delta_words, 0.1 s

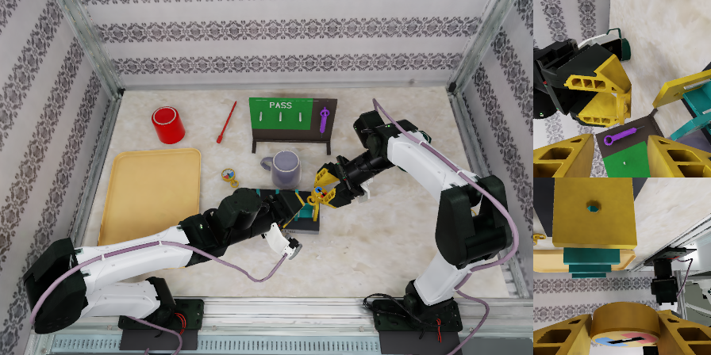R 105 798 432, -76 61 -21, 22 -6 -97, 40. L 41 766 379, 78 40 47, -40 91 -11, 34. Camera 963, -3 86 51, 100 3 0

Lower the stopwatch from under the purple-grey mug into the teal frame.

R up 1 away 2 tipaway 0 close 12 L close 1
